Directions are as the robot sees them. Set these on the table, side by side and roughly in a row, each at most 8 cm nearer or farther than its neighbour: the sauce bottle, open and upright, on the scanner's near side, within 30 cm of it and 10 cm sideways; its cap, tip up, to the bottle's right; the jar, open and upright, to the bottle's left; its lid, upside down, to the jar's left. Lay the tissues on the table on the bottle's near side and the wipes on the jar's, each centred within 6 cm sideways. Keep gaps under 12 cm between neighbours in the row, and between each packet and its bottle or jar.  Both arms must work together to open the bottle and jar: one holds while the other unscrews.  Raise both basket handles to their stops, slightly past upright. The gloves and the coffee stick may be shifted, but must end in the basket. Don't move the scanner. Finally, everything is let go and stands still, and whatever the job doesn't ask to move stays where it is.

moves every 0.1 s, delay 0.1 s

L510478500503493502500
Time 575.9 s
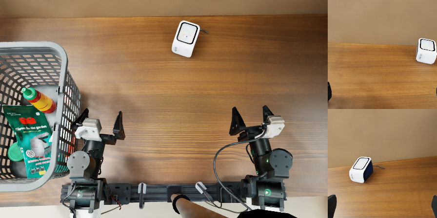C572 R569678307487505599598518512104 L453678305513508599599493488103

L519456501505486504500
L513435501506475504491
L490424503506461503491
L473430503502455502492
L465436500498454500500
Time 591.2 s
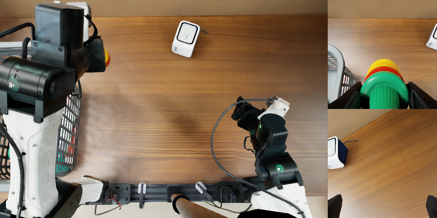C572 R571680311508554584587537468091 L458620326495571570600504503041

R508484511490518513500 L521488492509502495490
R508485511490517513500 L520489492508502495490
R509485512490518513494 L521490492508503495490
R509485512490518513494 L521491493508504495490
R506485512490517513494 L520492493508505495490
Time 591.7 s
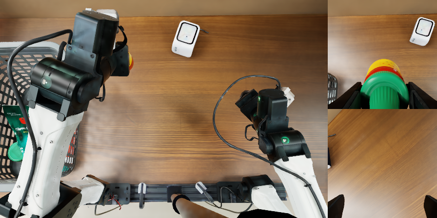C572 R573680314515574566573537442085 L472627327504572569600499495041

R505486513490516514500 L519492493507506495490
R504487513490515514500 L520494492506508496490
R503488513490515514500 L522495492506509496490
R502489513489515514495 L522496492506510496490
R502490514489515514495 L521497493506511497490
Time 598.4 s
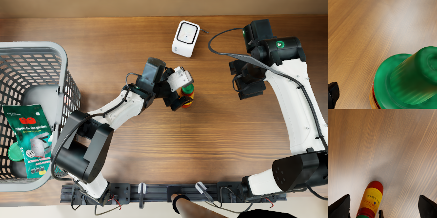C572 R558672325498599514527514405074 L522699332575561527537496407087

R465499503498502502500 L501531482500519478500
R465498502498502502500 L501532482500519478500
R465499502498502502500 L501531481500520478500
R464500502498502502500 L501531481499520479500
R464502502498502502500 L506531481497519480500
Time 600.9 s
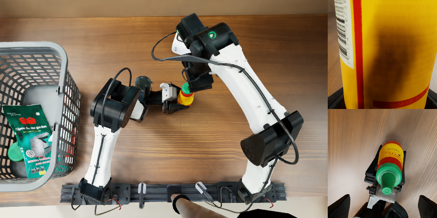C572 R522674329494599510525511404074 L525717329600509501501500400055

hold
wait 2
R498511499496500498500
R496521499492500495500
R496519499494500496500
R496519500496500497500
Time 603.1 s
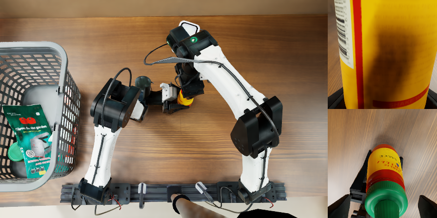C572 R520691329501600498526498403074 L525717329600509500500500400055

hold
hold
R501497500
R500495500
R500495500
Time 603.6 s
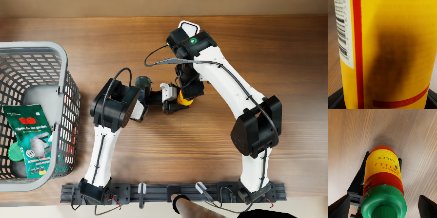C572 R520692328501600498526497403074 L525717329600509500500500400055

R500495500
R500496501
R500497501
hold
hold
R500500501500500500460
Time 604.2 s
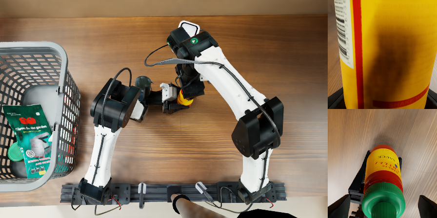C572 R520691328501600499526499403074 L525717329600509500500500400055

R500500500500500500460
R500499501500500500479
R500499500500500500490
R500500500500500500490
R500499500500500500490
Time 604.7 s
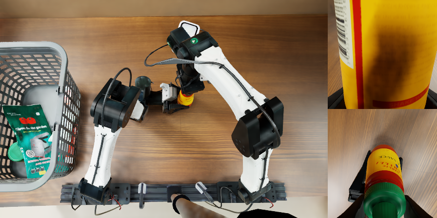C572 R520691329500600499526499403041 L525717329600509500500500400055

R500500500500481499490
R500499500500462500490
R500499501500445500490
R499499501500436500490
R499499501500432500490
R499499502500430500490
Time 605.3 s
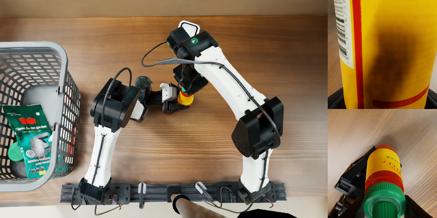C572 R521691328500600499567499425041 L525717329600509501501500400055

R499499502500429500490
R499499502500429500490
R498499502500429500490
R498499502500429500490
R498491502500448500490
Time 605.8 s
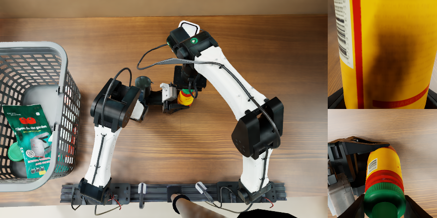C572 R521691328501600498600499499041 L525717329600509501501500400055

R497483502500468501490
R508481503500483501490
R518485504500491501490
R528493503500494500490
R535494505501497501490
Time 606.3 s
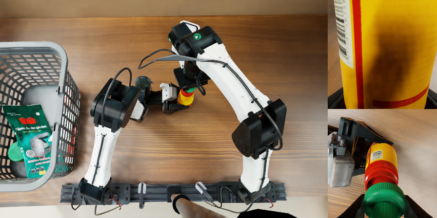C572 R524685328501600498594499533041 L525717329600509501501500400055

R539497501
R537502501500497501490
R535509501499497501490
R534513500499497500490
R527521500499496500490
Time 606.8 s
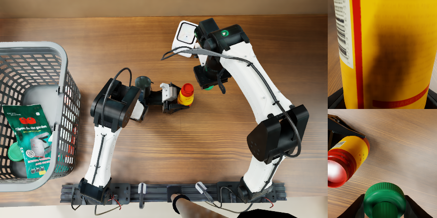C572 R539684329501600499594500533041 L525717329600509501501500400055

R521528499499496501490
R515533498498497501490
R512535497498497501490
R509536497498498501490 L500500500500500500514
R508536496 L500500500500500500513
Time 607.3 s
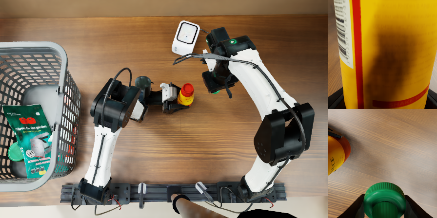C572 R546696330501600500594499534041 L525717329600509501501500400057

R507536496 L500500500500500500529
R506538496 L500496501501500500521
R505540495497499500490 L500496501501500500509
R504543494496499500490 L500496501
R504547493494499500490 L501496501
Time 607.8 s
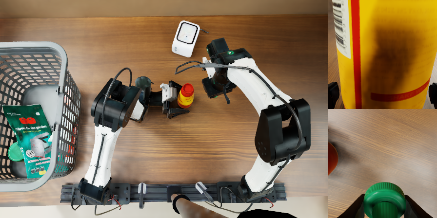C572 R547708331500600504594499535041 L525718328600510500500499400087

R505551492493499500490 L501496501
R505549491493499499490 L489494501
R505544490493499500490 L478492501
R504532491494499500490 L468485500501499501500
R504523491494500500490 L464480500503498501500
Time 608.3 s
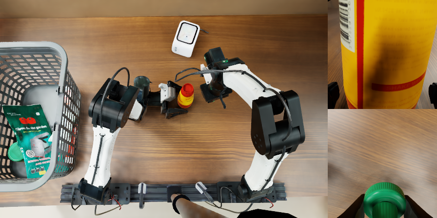C572 R548720331500600503594499535041 L522718328599511501501496400088

R503517492495500500490 L472479500506499500500
R503516493495500500490 L483473500509499501500
R503517493495500500490 L490470500509499502500
R503516493495500500490 L492467502511499502500
R503514493496500500490 L492470506512497502500
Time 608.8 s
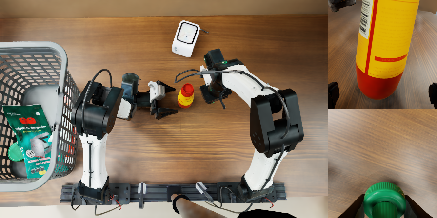C572 R548723331500600501594499535041 L513714327598517504506489401088

R501508495 L493477506510497502500
R499503498 L494481505508497502500
L494482505508497502500
L494481505508497501500
L493481505508497501500
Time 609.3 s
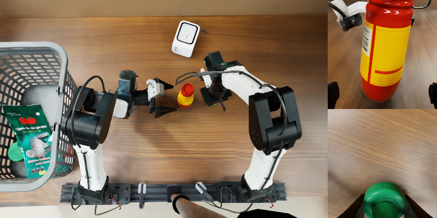C572 R549725329501600499594499535041 L511709327597521508510493401088

L494483505507498501500
L495486505506499500500
L497487505507499500500
L498489504507500499500
L498488504506500499500
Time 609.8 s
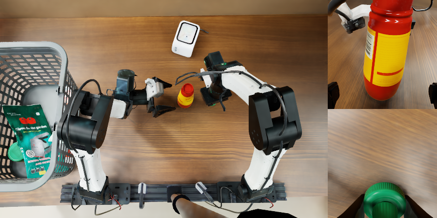C572 R549725329501600499593500535041 L510707327597523511512494401088

L498488503506500499500
L498488504506500499500
L498490503505500499500
L499494502504500499500
L500497501
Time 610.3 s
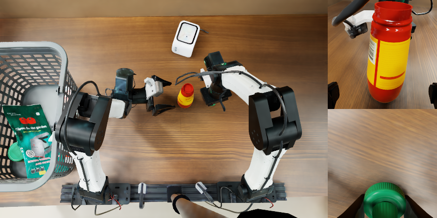C572 R549725329501600499593500535041 L509705328597522512513498401088

hold
hold
hold
R500500500500500500523 L490489499500495501500
R500500500500500500523 L479478500499489503500
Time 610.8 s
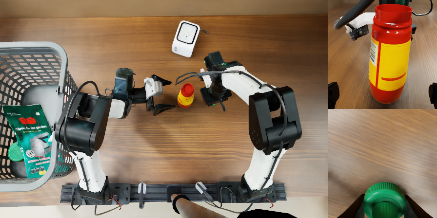C572 R549725329501600499593500535045 L509704328597522513513499401088

R500500500500500500514 L475472503500486504500
R501477500 L469465507499482505500
R503454500500499501500 L464466506497478506500
R513436504506497503500 L459461506497475507500
R520422517517494507500 L457458507498474508500
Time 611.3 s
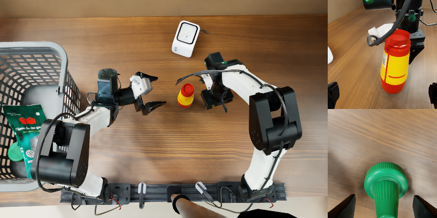C572 R550722325502600491593501536063 L497689327591527532532502405088

R531420515521491509508 L456457508498474509500
R537425510520488509508 L455456509498474510500
R539432503518486508508 L455450512500475511493
R538436499517484508505 L454442515503475512493
R532441500516484507507 L460450514503479510494
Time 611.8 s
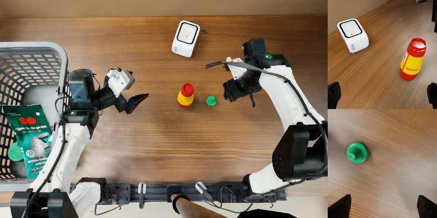C572 R566697328492599510591503542073 L480671326573540555559503420083

R526443503517485507505 L465463512501483508500
R522445504517486506500 L469474510499486506500
R512457503514488504500 L478482509499490504500
R512456503514489504505 L480482508500492503500
R515454501514489505505 L480482506499493503500
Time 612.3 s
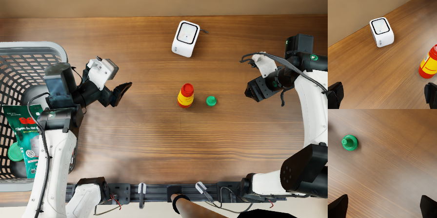C572 R578683327482596520585505553080 L468659327558546567573507432079

R523448502516490505500 L478480505499492502500
R514456503514491503500 L484483506501494502500
R503468504511492501500 L480483505499493502500
R496478502508494501500 L474482503497491501500
R495481501506496500500 L467478504496489500500
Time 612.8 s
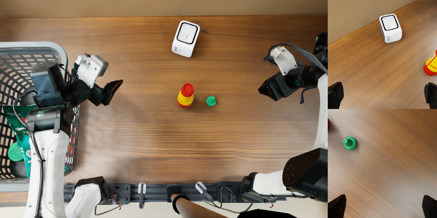C572 R585674327475593527580504559083 L461655326552549570579505438079

R496482501506498500500 L466479504496489500500
R497482501505499500500 L465483505495490499500
R498484501505499500500 L465487505493491498500
R499488500504499500500 L465489505492491496500
R499494499 L467488504493492495500
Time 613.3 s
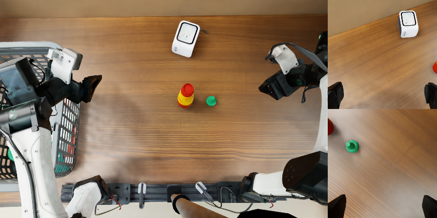C572 R585670327473591530579502561083 L446649325541555573588498453079

L468488504494492494500
L468489503494493494500
L467491503494493494500
L467492504494493494500
L467494504493493494500
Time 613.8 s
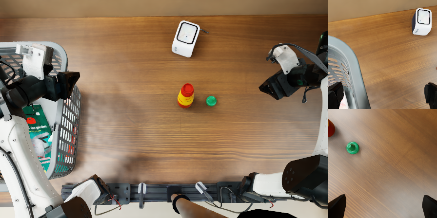C572 R584669327473591532579502562083 L432646323534561572594487467079

L466496503493493494500
L465499503493493494500
L464501503493492494500
L465505504493492495500
L466509503493492496500
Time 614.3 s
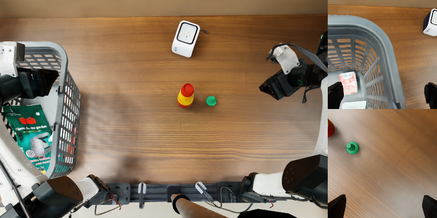C572 R584669327473591532579502562083 L417645322529567569596477482079

L467516502492493498500
L467521501491492499500
L471527501491493501500
L474531501492494502500
L479537501492495502500
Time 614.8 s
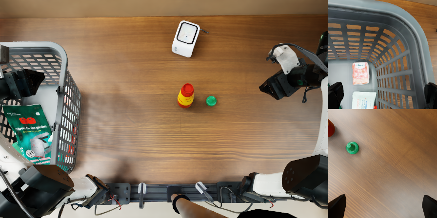C572 R584669327473591532579502562083 L406650321523571566597475493079

L484545499491495501500
L488547499491496502500
L490546498492496502500
L493543498493496502500
L496540498494497502500
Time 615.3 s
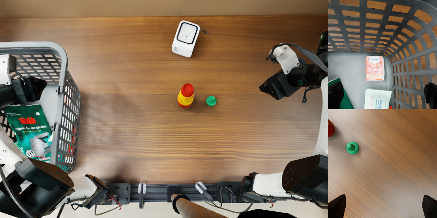C572 R584669327473591532579502562083 L401666321517576562598479499079

L499537498494497502500
L501536498495497502500
L502536499495497502500
L504537500495498501500
L505537501496498501500
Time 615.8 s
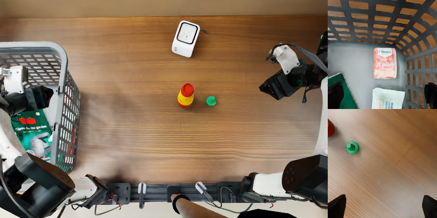C572 R584669327473591532579502562083 L399681320512579560599484502079

L506538501496498500500
L506527500496498499500
L506525501496498498500
L505525503497499499500
L506528502496499498500
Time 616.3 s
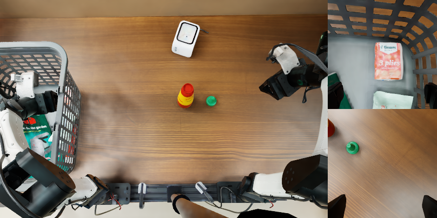C572 R584669327473591532579502562083 L400691321509580560599487502079

L506524500495499497500
L505523501495498497500
L505523502496499497500
L506524501495499496500
L506524500495499496500
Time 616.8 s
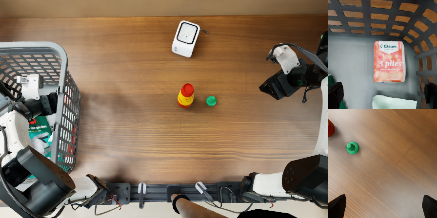C572 R584669327473591532579502562083 L401696321508580560599489502079

L505523501496499497500
L505522501496499497500
L506523501495499496500
L506520501495499496500
L505517500495499496500
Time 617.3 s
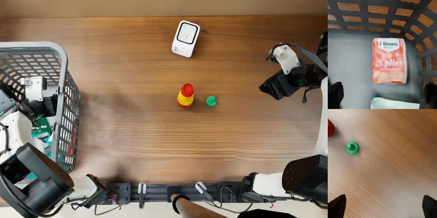C572 R584669327473591532579502562083 L402700322508580560599488502079

L504514500496499497500
L503514500496499497500
L503514500496499497500
L503513500496499497500
L503511500496499497500
L502506500
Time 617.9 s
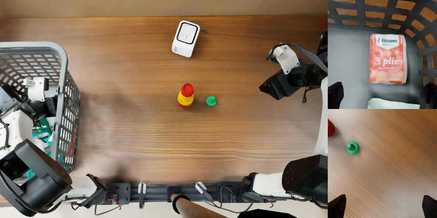C572 R584669327473591532579502562083 L403703322510581558599486502079

L500502500
hold
hold
hold
hold
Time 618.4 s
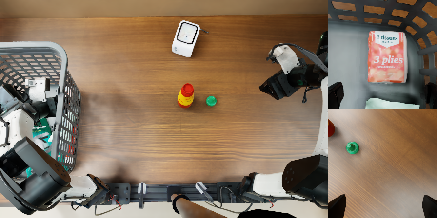C572 R584669327473591532579502562083 L403704321510582556599485503079

L499498501
L499498502
L499498502
L500505508
L501513513
L502519517
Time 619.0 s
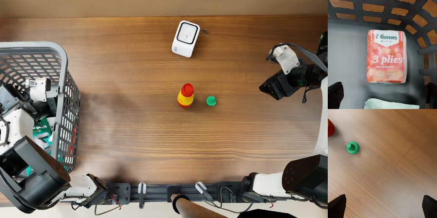C572 R584669327473591532579502562083 L403705322511582556599485503079

L503520515
L503515509
L502514506
L502512505
L502513505
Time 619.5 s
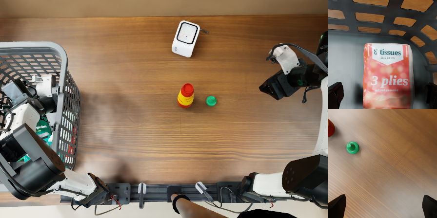C572 R584669327473591532579502562083 L404711328510582556599486503079

L503511503
L502510502
L502509503
L502510503
L503511503
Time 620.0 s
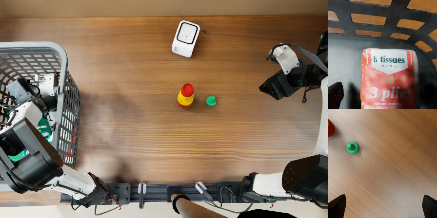C572 R584669327473591532579502562083 L404715330510582556599485503079

L502508502
L502506500
L501504499
L501503499
L501503499
L501503499
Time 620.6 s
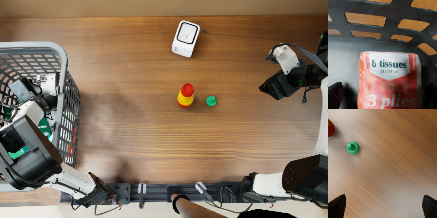C572 R584669327473591532579502562083 L404716331510582556599485503079

L502503498
L502504498
L502504498
L502503498
L501501498
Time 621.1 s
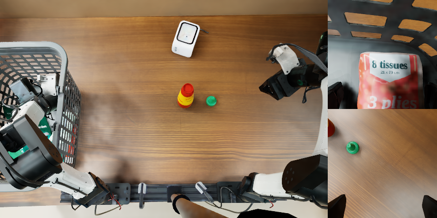C572 R584669327473591532579502562083 L404717331510582556599485503079

hold
hold
hold
L500499500501500501495
L500499500501500501495
L500499500500500500494
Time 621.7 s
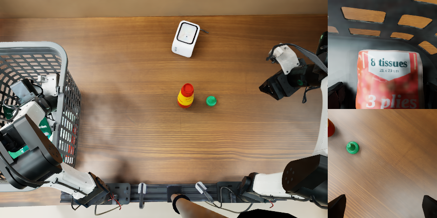C572 R584669327473591532579502562083 L405717331510582556599486503075

L500499500500500500494
L500499500500500500494
L500499500500500500494
L500498500500500500494
L500499500500500500494
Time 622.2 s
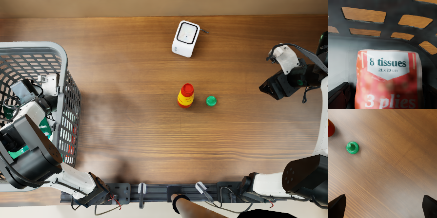C572 R584669327473591532579502562083 L405717331510582556599486503064

L500498500500500500494
L500498501501500500494
L500498501501500500494
L500498501501500500494
L499498501501500500494
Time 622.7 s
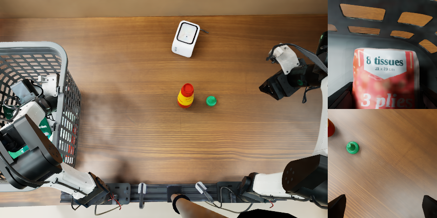C572 R584669327473591532579502562083 L405717331510582556599485503054

L499498501501500500494
L500498501501500500494
L500498501501500500495
L500498501500500500507
L500474500501500501500
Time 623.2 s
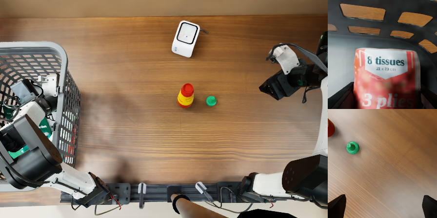C572 R584669327473591532579502562083 L405717331510582556599485504052

L499450499
L495428501503500505500
L489414508507500509500
L489415504507501511500
L491421500506501511500
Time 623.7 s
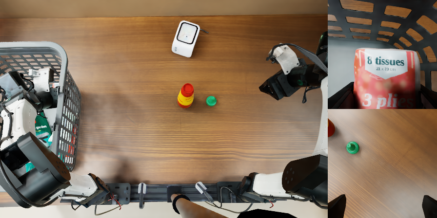C572 R584669327473591532579502562083 L407698328511583554599485504052

L491424497505502512500
L491423495505502513500
L491422493505502515500
L491422491505502515500
L492422489505502516500
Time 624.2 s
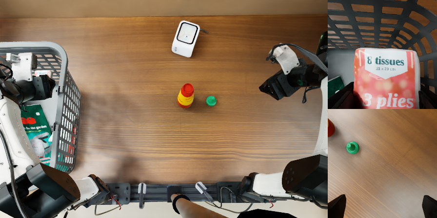C572 R584669327473591532579502562083 L406669324503582557600494503052

L493423489505503516500
L500425487504503516500
L506426485504503517500
L514440485504503515500
L521453487503503513500
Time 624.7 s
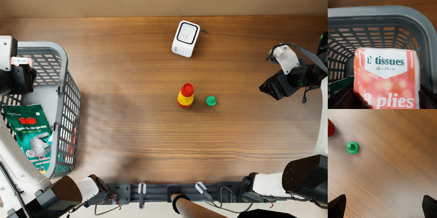C572 R584669327473591532579502562083 L408639319493579560600509500052

L526472488501502510500
L526483490501500508500
L526494490500499506500
L527503490499497504500
L525512493498497502500
